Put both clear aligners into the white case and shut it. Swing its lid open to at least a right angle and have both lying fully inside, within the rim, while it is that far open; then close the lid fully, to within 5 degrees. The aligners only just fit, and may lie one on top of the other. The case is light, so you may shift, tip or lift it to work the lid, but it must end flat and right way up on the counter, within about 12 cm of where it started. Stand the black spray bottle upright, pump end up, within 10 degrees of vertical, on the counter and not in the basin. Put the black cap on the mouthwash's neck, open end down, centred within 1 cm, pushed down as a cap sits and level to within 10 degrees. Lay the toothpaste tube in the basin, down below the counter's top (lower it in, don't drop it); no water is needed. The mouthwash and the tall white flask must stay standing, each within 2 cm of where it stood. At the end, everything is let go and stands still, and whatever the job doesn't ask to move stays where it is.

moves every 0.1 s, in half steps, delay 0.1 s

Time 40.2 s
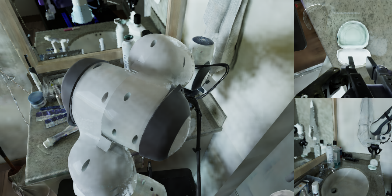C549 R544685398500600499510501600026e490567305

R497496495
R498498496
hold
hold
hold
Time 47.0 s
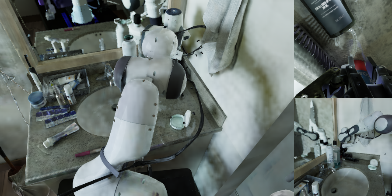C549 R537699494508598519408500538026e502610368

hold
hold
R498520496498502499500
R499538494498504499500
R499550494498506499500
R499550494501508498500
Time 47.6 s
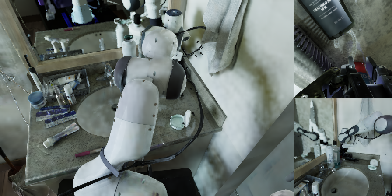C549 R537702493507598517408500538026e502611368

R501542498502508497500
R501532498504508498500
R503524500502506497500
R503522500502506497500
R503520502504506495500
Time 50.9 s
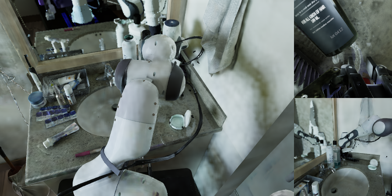C549 R537712493509598518409500541024e502614370

R500500500500500500477
R500500500500500500486
R500500500500500500493
R500500500500500500493
R496494502500500500493
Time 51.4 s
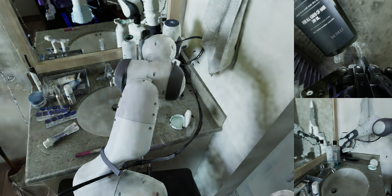C549 R537712493509598518409501541006e502613370

R490488503
R490476503
R492464501
R495434496
R496406492
R493402467496504502494
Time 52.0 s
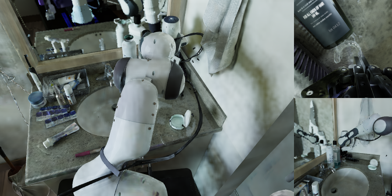C549 R536704493509598519409501541006e501609367

R489406440495506503494
R484438414493508505494
R482464397492510504494
R483484390492510504494
R482492387493510505494
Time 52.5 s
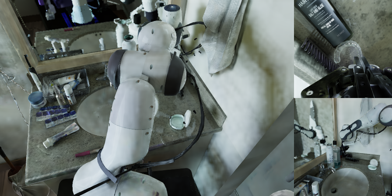C549 R534691482509598515411501545006e499597359

R483496390496510505494
R483494390496510505493
R486494418499508504494
R487492419500508503494
R489492417502508504494
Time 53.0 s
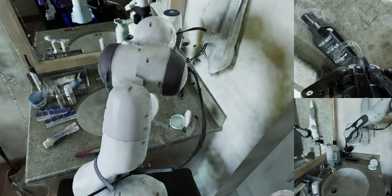C549 R532691464508599511414501550006e497585348

R489492410501510506494
R492492430501508506494
R493490428501508506494
R493488425501510506494
R493490415501510506494
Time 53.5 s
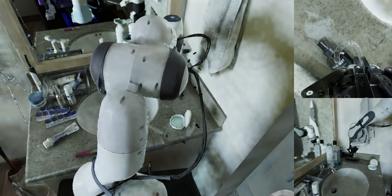C549 R531691448507600507416502554006e495578339

R494490437503508505494
R496488433503508505494
R499488430502510507494
R502488420501512506494
R500486442502510507494
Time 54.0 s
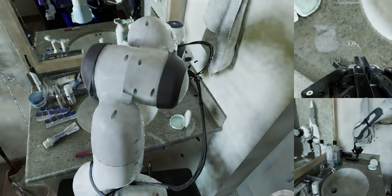C549 R531690433506600504419503559006e493573329

R501486437502510507494
R504484434502510507494
R506486421502512507494
R504486440502510507494
R505484438502510507494
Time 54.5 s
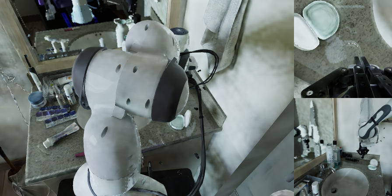C549 R533690418505600501423503563006e491570319

R503484441502510507494
R505484442502510507494
R504484447502508507494
R503482461501506506494
R502482468501506506494
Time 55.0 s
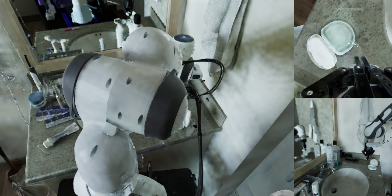C549 R535690406503600500426502567006e489568311

R503484477501504506494
R505484481502504504494
R504486485
R504484488
R506484489502502504494
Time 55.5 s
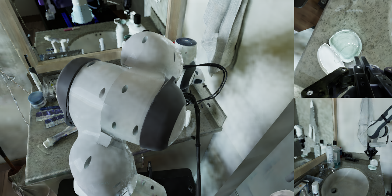C549 R535689402502600499427502569006e488567307

R507484488
R507484491
R507484498
R505484504
R505484507
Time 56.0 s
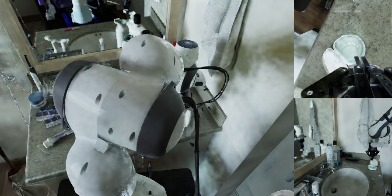C549 R535689398502600499428502570006e488567305

R507486508
R507486508
R505488509
R504490508
R503492510
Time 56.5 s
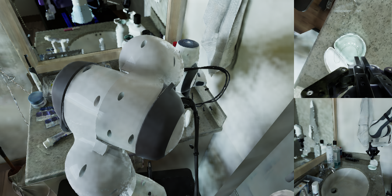C549 R535688398502600500428501569006e487567304

R499496507
R501500506
R500504503
R499504502
R500504503
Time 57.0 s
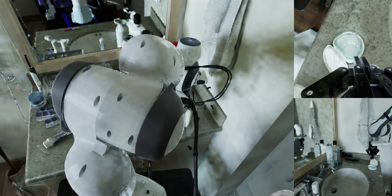C549 R535687399500600500428500569006e488567304

R500504503
R500504503
R500504503
R500504503
hold
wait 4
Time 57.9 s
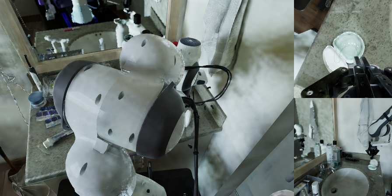C549 R536687399500600500428500569006e488567306

hold
R497530500498500499494
R497560500496496499494
R497564500
R498580503497494498494
R498582503497492498494
R496576502498492496494
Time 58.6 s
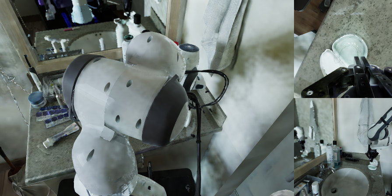C549 R536698399500600497427502568006e490568311

R497560500500494497494
R497542500501496496494
R498530499
R498524499
R498516499
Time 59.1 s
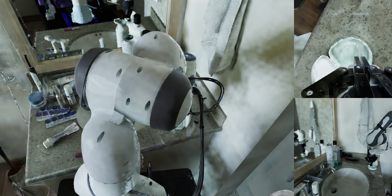C549 R536706400500600495426503567006e493569318

R498510499
R498506499
R498504499
R500504500
R502504501
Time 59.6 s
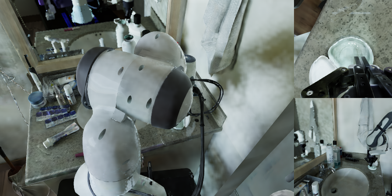C549 R536707400500600496426503567006e493570319

R503502502
R505502504
R506502505
R508500509
R506506505510498490494
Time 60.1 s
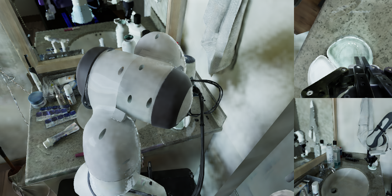C549 R536708401501600497426503567006e493570319

R505510504521498483494
R502510497518498486494
R496512486521500483494
R496506486526500480494
R495500483521502483494
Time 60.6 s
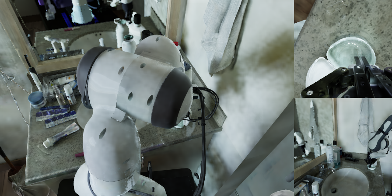C549 R537711403510599510424501565006e493570319

R495496478513502490494
R496492479505504497494
R499492482
R501492483
R502492484
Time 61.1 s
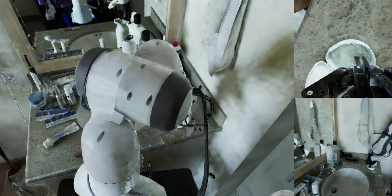C549 R536711402513598515425501566006e493569317

R498492486
R496492492
R497492498
R499494502
R500496503
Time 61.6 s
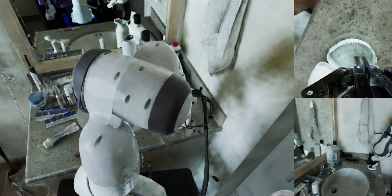C549 R535711400514598515425501567006e492569316

R500496503
R500498503
R500498503
hold
R500498503500500500514
R499498502500500500508
R499498502500500500507
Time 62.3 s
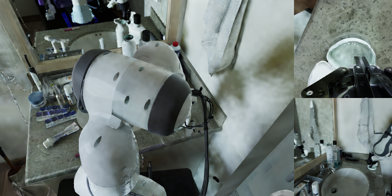C549 R535710401514598515425501567015e492569315

R499500502
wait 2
R500484500495494503500
R500468500488490509500
R514430508480484515500
R525396523477482520500
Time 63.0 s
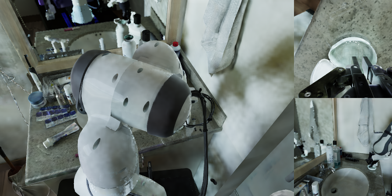C549 R536708400512599511424502565014e491568314

R529384531478480521500
R530386534480480522500
R516428525486486517500
R504466518492490514500
R493496512496494512500
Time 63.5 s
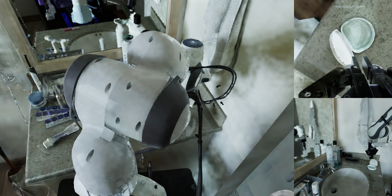C549 R543688403505600501419503558014e490567310

R487508510497494510500
R487510510498496509500
R489510511498496509500
R494508511499496507500
R498506509
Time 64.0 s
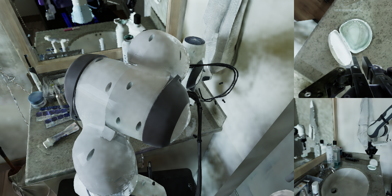C549 R541689404501600500417501556014e491568310

R502504507
hold
hold
hold
hold
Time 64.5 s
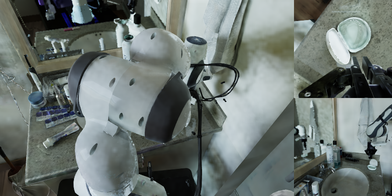C549 R542689405500600500417500556014e491568311

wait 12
R493500492500496500500
R490502487500492500500
R479506475503478500512
R470510464506466499512
R463512456507456498509
R459514452510452497500
R458514449511448499500
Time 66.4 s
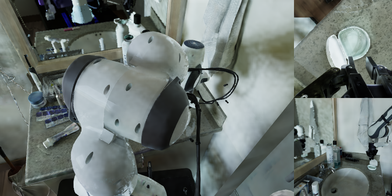C549 R538691400499600500409499541026e490567308

R457514448512448497500
R458514449512446497500
R456512450514446498500
R457512451514446498500
R457512451514448498500
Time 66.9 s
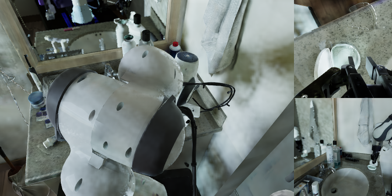C549 R529694389498600504400498505026e487567296

R457510451514448498500
R459510455512450497500
R469504468512462497500
R475504473511466496500
R482502478511470496500
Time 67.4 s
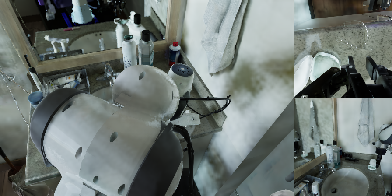C549 R522697381495600508403497478026e485567286

R485504480509472495500
R488502483509474495500
R494502488509480495500
R499500489508482493500
R499500489508484493500
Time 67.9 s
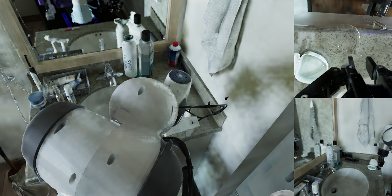C549 R518698378493599510407497464026e484568281

R499500489507482495500
R497502488507482495500
R501500493505486494500
R505498497505490494500
R509496502505494494500
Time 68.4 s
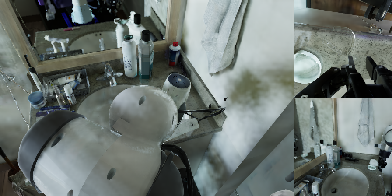C549 R516699375491599511410497457026e484569278

R510498503505496494500
R510498503503496492500
R510498503503498492500
R509498502504498495500
R507498501
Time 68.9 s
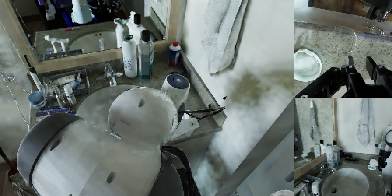C549 R517698376493599512411499455026e484569277

R504498501
hold
hold
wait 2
R502522491498504499500
R504538485498508499500
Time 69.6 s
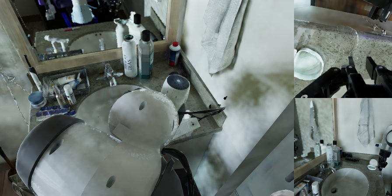C549 R517698376494599513411500455026e485569276

R506550479498508499500
R509552479497508500500
R512548481496508499500
R514540488496506499500
R513536493
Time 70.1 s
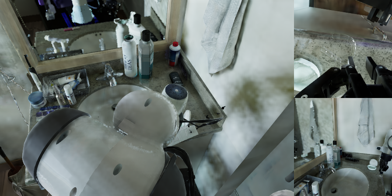C549 R517705373494599514409501458026e486569279

R514532496
R511532496
R510530497
R507530498
R506524499
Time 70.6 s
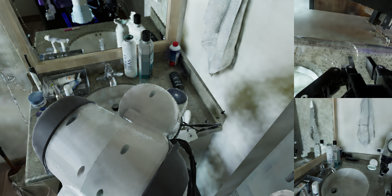C549 R518709372495599514408501460026e487568283

R506518499
R504514501
R506512502
R506510502
R504510501
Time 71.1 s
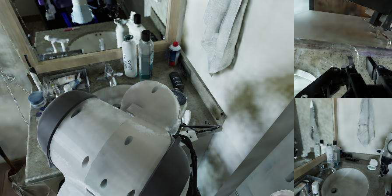C549 R518710372495599514408501460026e488568285

R503508502
R505506504
R503502505
R503500505
R502498504
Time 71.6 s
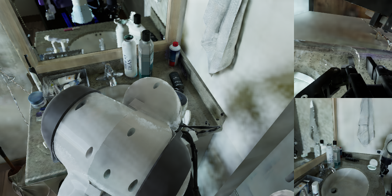C549 R519712372495599513408501460026e488567287

hold
hold
hold
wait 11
R498498499500500500474
R497498498500500500474
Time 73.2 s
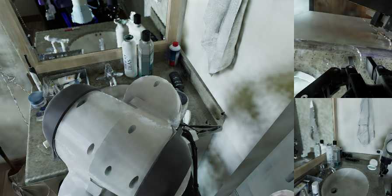C549 R519712372495599513408501460024e488567288

R497498498500500500477
R498498499500500500486
R498498499500500500495
R498500499500500500495
R498484499500500500495
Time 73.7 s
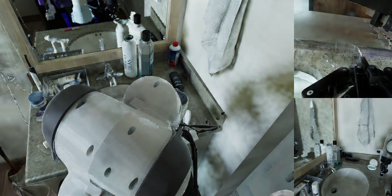C549 R519711372495599513408500460005e488567287

R498468499
R504450508500510500495
R510436516498520499495
R519438525497532498495
R524448531495542496495
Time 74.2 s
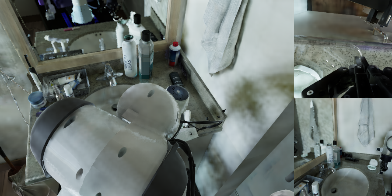C549 R518705373494599513407498464005e486568282

R527460537494548498495
R527470539491552498495
R528478542491554498495
R529484543490554500495
R530490546489556501495
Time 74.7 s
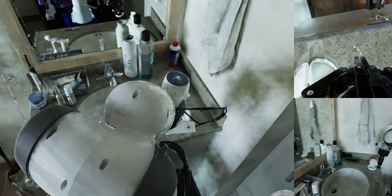C549 R521696380498599512400498495005e482568281

R530494549489556501495
R530496549489556501495
R529496551489556501495
R529496551489558501495
R529496553488558503495
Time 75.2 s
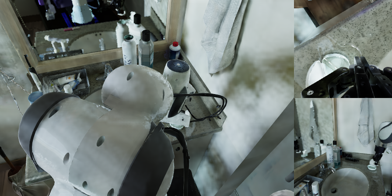C549 R524692387500600509404498529005e482567288

R528498555489558504495
R528500555489556504495
R528500555489556504495
R526502554489554501495
R522506543490542503495
